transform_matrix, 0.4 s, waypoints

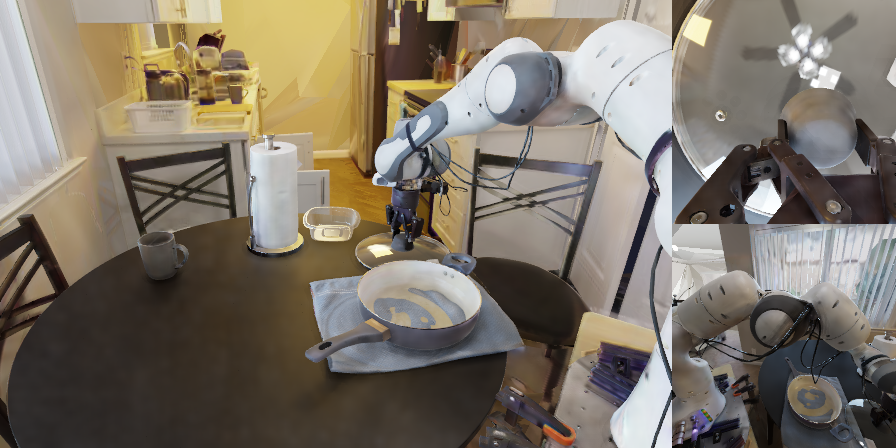R 606 -434 44, 0 1 -100, -90 43 1, 56. Camera 135 564 600, 52 -75 -42, -82 -57 -1
matrix: -0.433 -0.901 -0.002 0.606 -0.901 0.433 0.013 -0.434 -0.011 0.007 -1.000 0.044; gripper: 0.056

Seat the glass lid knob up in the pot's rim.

matrix: -0.419 -0.908 -0.001 0.606 -0.908 0.419 0.004 -0.434 -0.003 0.002 -1.000 0.069; gripper: 0.016
